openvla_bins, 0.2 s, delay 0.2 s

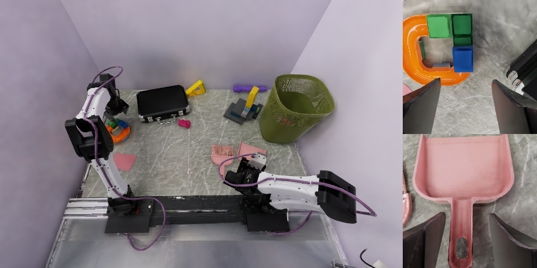R 238 162 850, 35 -47 81, 92 33 -21, 56. L -436 -94 906, -36 25 90, 60 -68 43, 64. Camera 858, 2 -52 -86

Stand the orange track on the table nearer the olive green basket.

125 117 114 129 125 128 167 126 130 135 128 128 128 172
